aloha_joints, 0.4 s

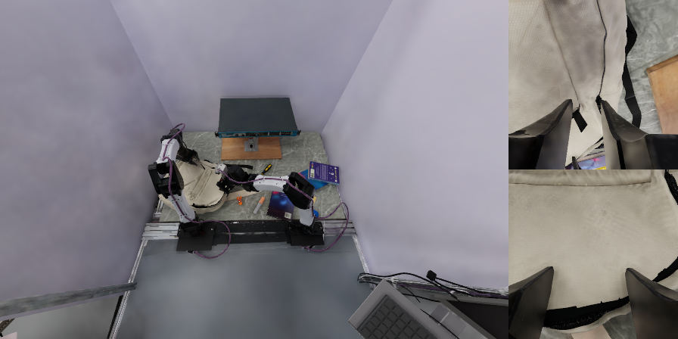R joints 60 112 72 7 -8 -5, 244 166 106, 29 80 -53, 94 -34 -1, 70. L joints 13 110 93 -63 6 -56, 389 346 121, 20 -7 -98, 90 -37 21, 28. Camera -180 12 975, 51 -3 -86, -2 -100 3
[0.225, 1.924, 1.626, -1.093, 0.108, -0.970, 0.32, 1.049, 1.951, 1.257, 0.130, -0.146, -0.087, 0.80]

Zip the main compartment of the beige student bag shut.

[0.192, 1.878, 1.548, -1.059, 0.104, -1.004, 0.38, 1.049, 1.951, 1.257, 0.130, -0.146, -0.087, 0.80]
